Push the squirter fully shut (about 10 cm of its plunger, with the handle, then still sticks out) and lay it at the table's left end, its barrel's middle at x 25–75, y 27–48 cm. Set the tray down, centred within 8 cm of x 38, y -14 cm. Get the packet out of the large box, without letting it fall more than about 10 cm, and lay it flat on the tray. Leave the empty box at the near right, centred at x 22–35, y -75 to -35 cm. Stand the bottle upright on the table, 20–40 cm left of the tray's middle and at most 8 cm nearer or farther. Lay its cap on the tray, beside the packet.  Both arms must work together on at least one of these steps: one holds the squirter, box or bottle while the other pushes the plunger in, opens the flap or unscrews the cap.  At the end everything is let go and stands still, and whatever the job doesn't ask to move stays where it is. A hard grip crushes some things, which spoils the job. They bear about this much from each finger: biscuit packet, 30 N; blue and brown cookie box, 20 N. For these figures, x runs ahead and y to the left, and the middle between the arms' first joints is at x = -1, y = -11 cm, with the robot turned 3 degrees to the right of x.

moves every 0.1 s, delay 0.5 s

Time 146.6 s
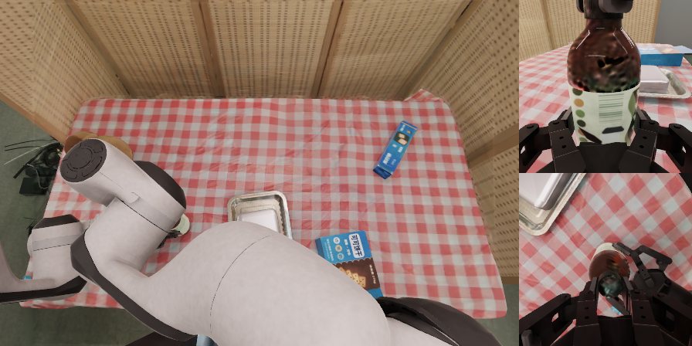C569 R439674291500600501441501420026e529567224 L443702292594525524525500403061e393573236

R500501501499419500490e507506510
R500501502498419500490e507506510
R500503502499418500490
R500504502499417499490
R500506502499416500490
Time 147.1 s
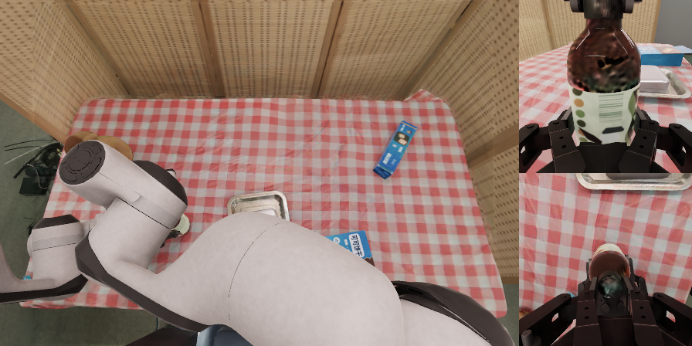C569 R439674291500600501544501410026e532569228 L443702292594525524525500403061e393573236

R500506502498417500490
R499506502498417500490
R499506503498418500490
R499507502498418500490e510516519
R498507502498419500490e509516519
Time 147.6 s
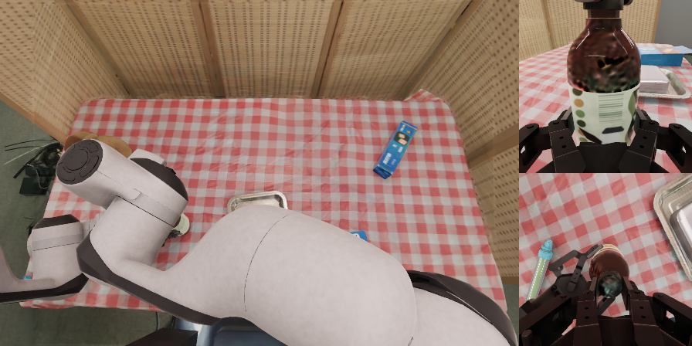C569 R440673291500600501598500480026e535570231 L443702292594526524525500403061e393573236

R498507502498418500490
R498499502498441500490
R498488502498466500490
R497474501499484501490
R497462501500492500490
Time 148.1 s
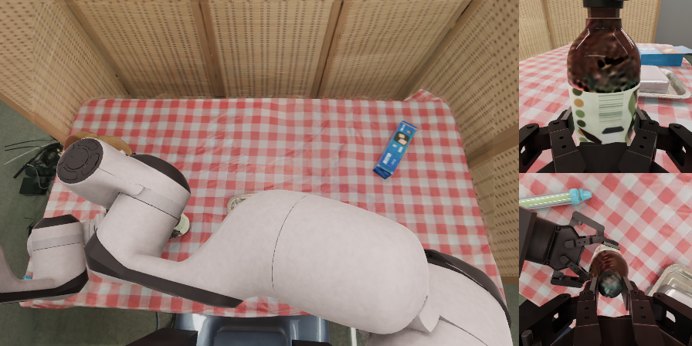C569 R441672292501600501567499574026e540574236 L443702292594526524525500403061e393573236

R497467501500495500490
R501478499500497499490
R506491497499497497490 L497500501
R510499495499498497490 L495500501
R510501495498498496490 L495500501
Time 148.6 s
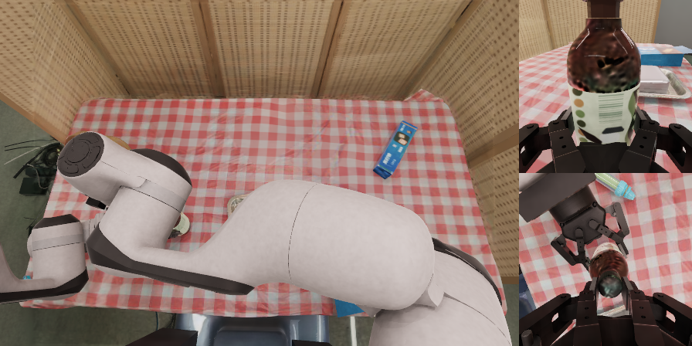C569 R440668293499600500525500597026e543576239 L443702292594525524525500403061e393573236

R510500495499498496490 L495500501
R509500496499499497490e497492491 L495500501
R506499498 L495500501
R505499499 L495500501
R504500500 L496500501
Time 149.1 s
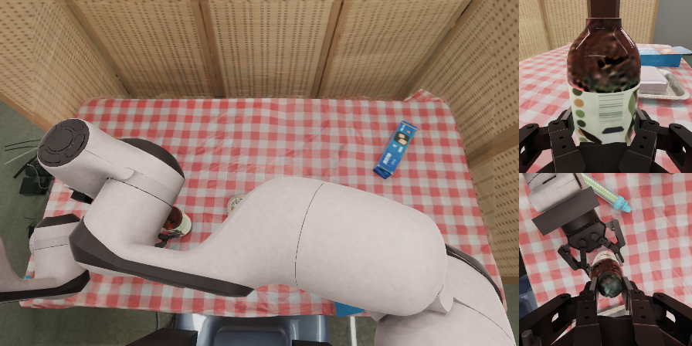C569 R438663293498600500523500597026e543575238 L444702292594525523524500403061e394573237

R502501498 L497500501
R500502498 L498500501
R499502498
R498502500
R498501501
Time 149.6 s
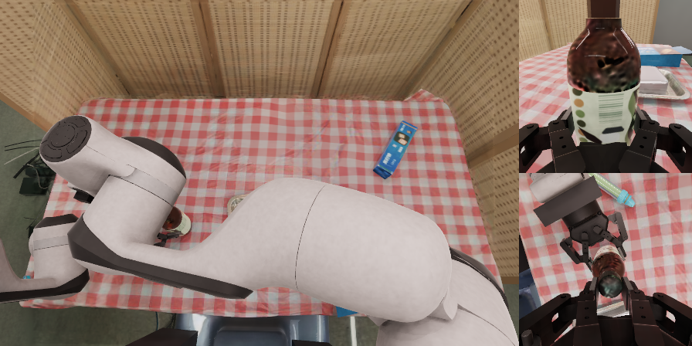C569 R440662293500600499522502598026e543574237 L443702292594525523524500403061e393573237

R498501501
R498500501
R497500501
R497500501
R503500502500504501490 L501500500500501501524
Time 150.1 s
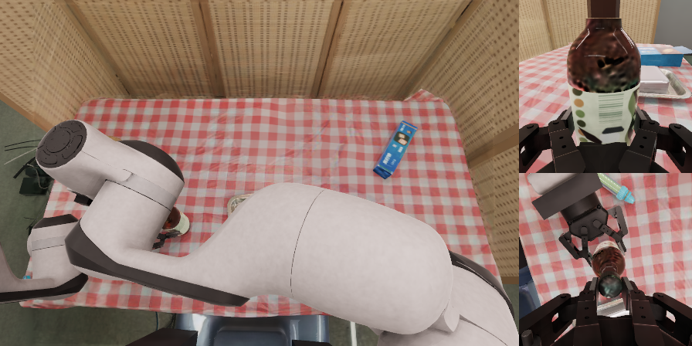C569 R440663292501600499522500598026e542573235 L442702292594525524525500403061e393573236

R510501504500508501490 L501500500500501501524
R523501507500516501490 L501500500500501500524
R534502509501523500490 L502500499500500500517
R543502510501528500490 L502500498500500500509
R546501509501529499490 L502500498
R546502507501530499490 L495498496
R545503505502530498490 L488497495
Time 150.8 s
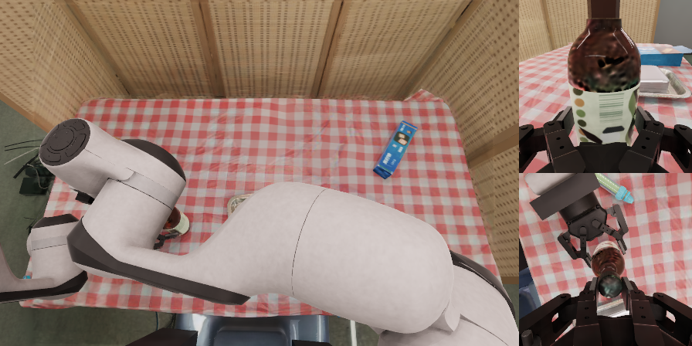C569 R443663294500600498529502596026e544572234 L442702293594525524524501403080e393573236

R545509504502530498490 L475493492
R545515504502529498490 L464489490
R533513501502522499490 L467489492
R531519501501520499490e501490484 L467487493
R530524502501519499490 L470486493
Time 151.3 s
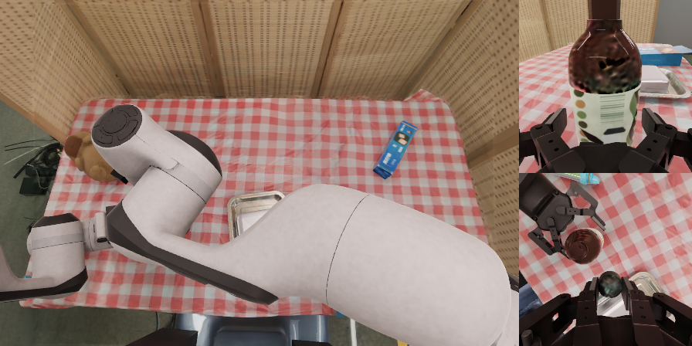C569 R457664298499600498557503582026e549568230 L442702292594525523524501403085e393573236

R531527503501519498490 L472485494
R533531504501520498490 L470481494
R532533504501520499490 L469477494
R532535504501520499490 L469474494
R523525502502514499490 L477479496
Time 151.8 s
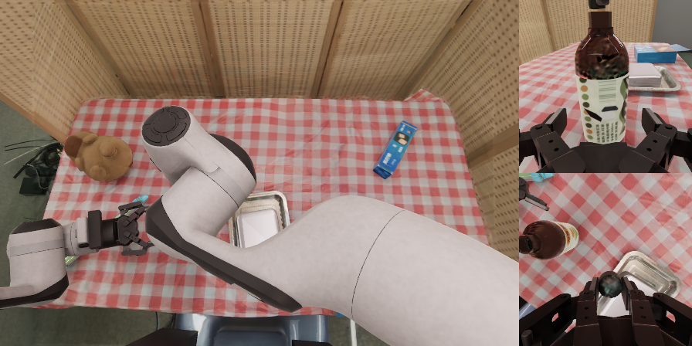C569 R470670301499600498578502563026e552565225 L431699289594525524524503403085e391571232

R522526503502514499490 L481480496
R522528504502515499490 L485482497
R526533505502517499490 L485481496
R520528503501513499490 L488485498
R516532502500512499490 L491489499
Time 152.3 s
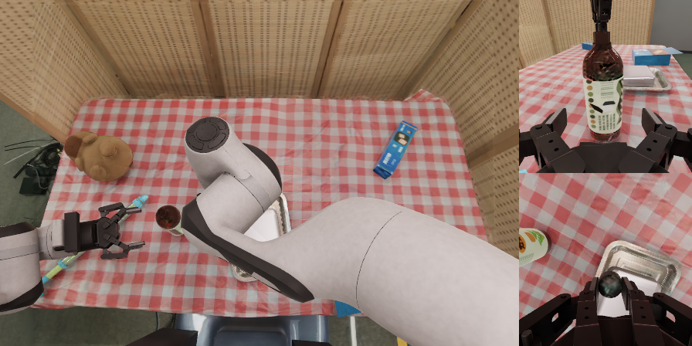C569 R483682303499600498590502543026e553565225 L421692287594525524524503403085e391569228

R513536502500512500490 L495493499
R512540503500512500490 L497496500
R508545502500510501490 L498497499
R503545501500507501490 L498497500
R498542499500505501490 L498498500
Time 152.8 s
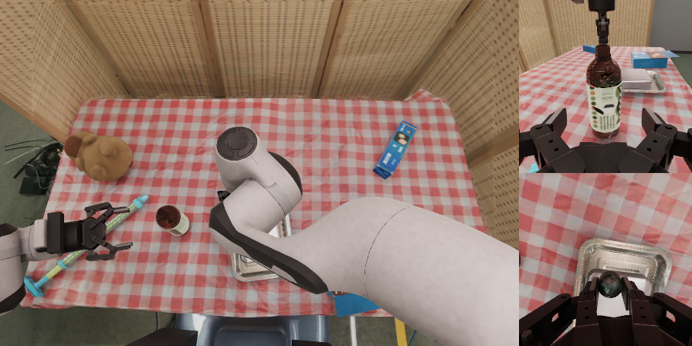C569 R493691305500600499596500527026e555566227 L417688286594525524524503403085e392566224

R495534499499503501490 L499498501
R493529499
R492524500
R491521502e496514515
R491519503
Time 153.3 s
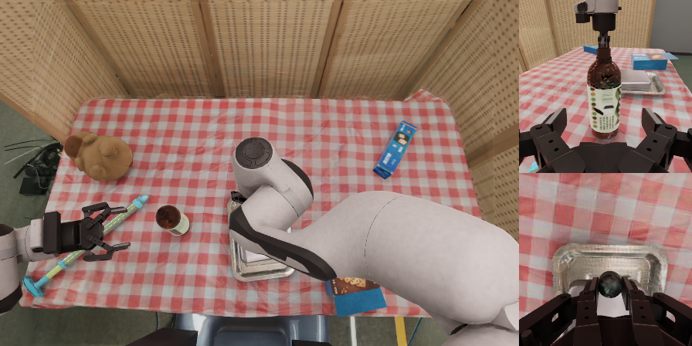C569 R500705306500600500599500515026e557571232 L416687286594525524525501403085e392566224

R491518503
R491516503
R491516503
R492517504
R492515504
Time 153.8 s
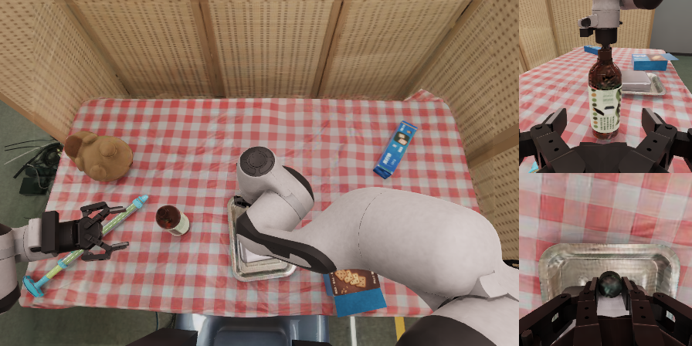C569 R500711305500600499599500514026e557574236 L416686286594525524525501403085e392566224

R492513503
R491511503
R491509503
R491508503
R492508503
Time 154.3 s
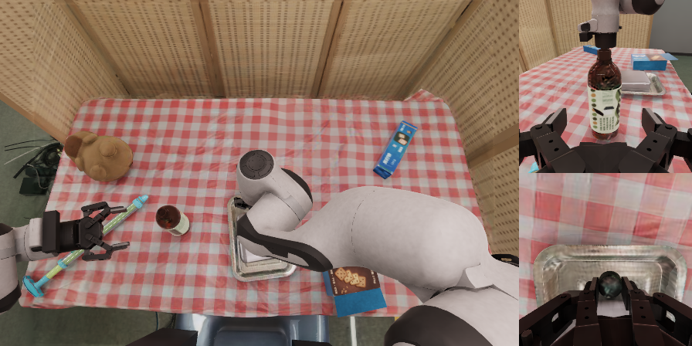C569 R500714305500600499599500514026e556576238 L416686286594525524524500403085e392566224

R493507503
R495506502
R497503501
hold
hold
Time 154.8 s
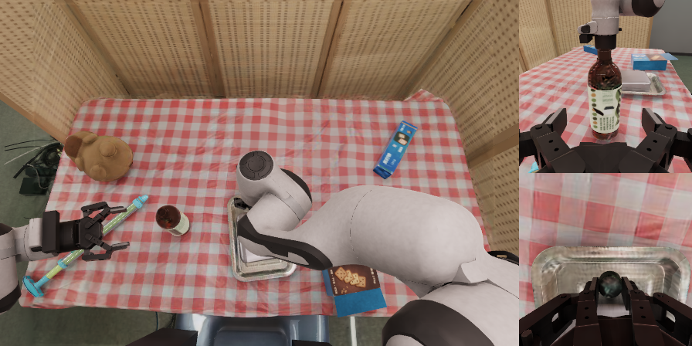C569 R499716306500600499599500514026e556577239 L416686286594525524524500403085e392566224

hold
hold
hold
hold
hold
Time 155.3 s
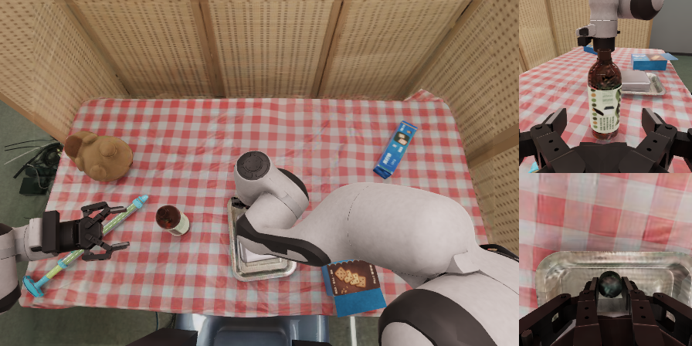C569 R498717306499600499599501514026e556578241 L416686286594525524524500403085e392566224

hold
hold
hold
R501500499500500499516
R501500499500500499516
R501500499500500499516
R501499500500500500509
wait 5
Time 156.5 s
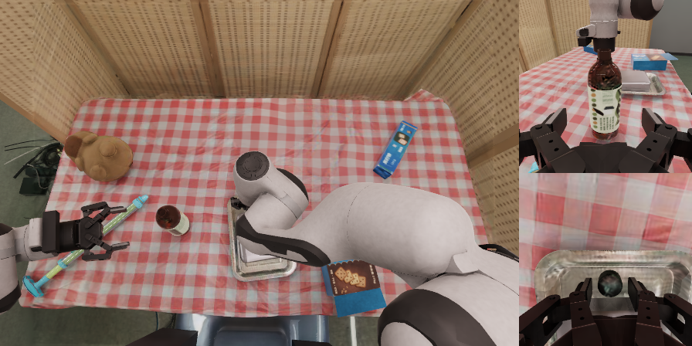C569 R498717306500600499599500514043e556578240 L416686286594525524524500403085e392566224

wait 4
R500489500
R500478500
R502458498
R506442495
R514432489
R522429483500498498500
R526441478500498497500
R527454477500498496500
R521474479500497496500
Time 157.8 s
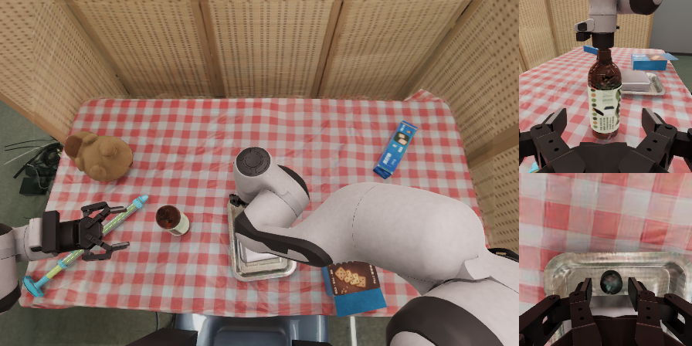C569 R497709308498600499599502512043e557575236 L416686286594525524524500403085e392566224

R514489483500497497500
R508498486499497498500
R505502489
R504502491
R503502493
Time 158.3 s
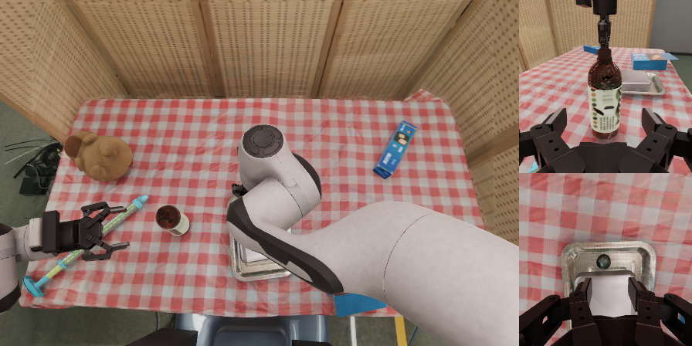C569 R502687305499600500599501511043e556563222 L416686286594525524524501403085e392566224

R503501494
R502499496
R501499498
hold
hold
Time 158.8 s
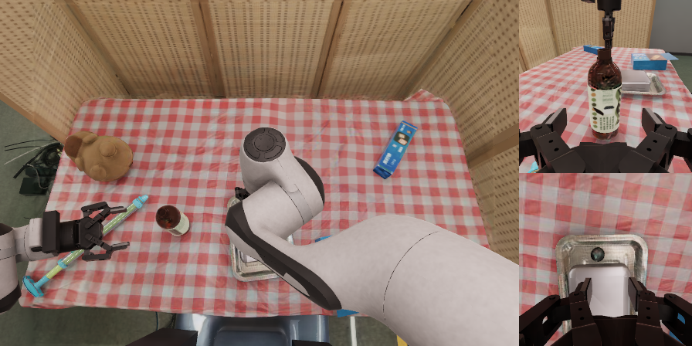C569 R504687303500600499599500513043e555561218 L416687286594525524524500403085e392566224

hold
hold
hold
hold
hold
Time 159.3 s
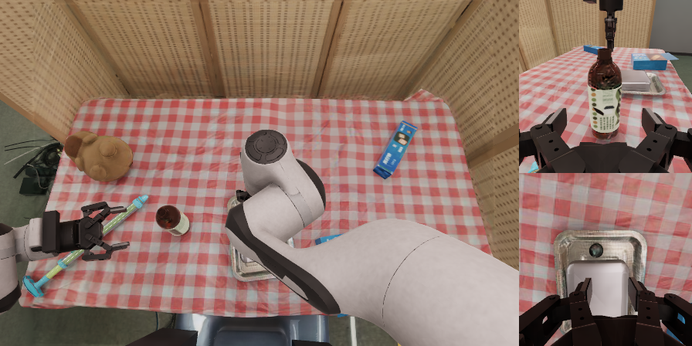C569 R504687302500600499599500514043e554560217 L416687286594525524524500403085e392566224

hold
hold
hold
hold
hold
